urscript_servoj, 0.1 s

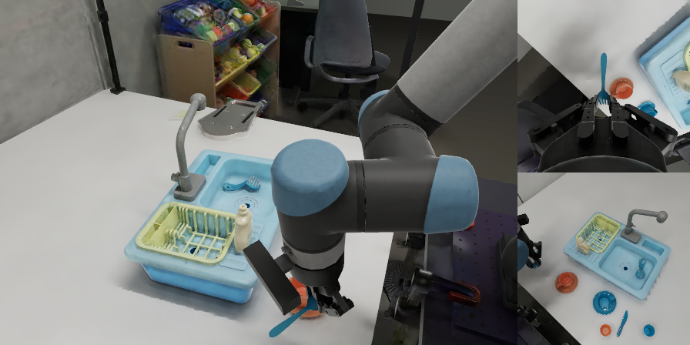R joints -165 -77 135 -141 -103 323, 337 176 147, -6 -25 -97, 80 -59 10, 21. Camera 282 541 642, 31 -75 -59, -92 -39 0
servoj([-2.8721, -1.3406, 2.3576, -2.4603, -1.7939, 5.6401])
rq_move(192)

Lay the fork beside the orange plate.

servoj([-2.8816, -1.3295, 2.3684, -2.4915, -1.7794, 5.6701])
rq_move(254)
